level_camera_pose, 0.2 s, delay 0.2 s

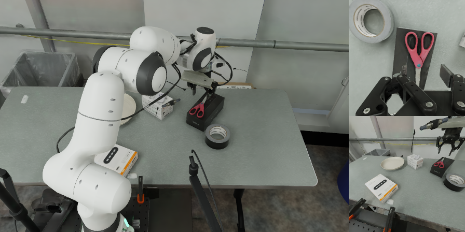R 125 956 1020, 2 100 0, -89 2 45, 61. Camera 1116, 0 73 68, 100 0 0
R531739505502600500411502545061

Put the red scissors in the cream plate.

R534744508500600500410500544061
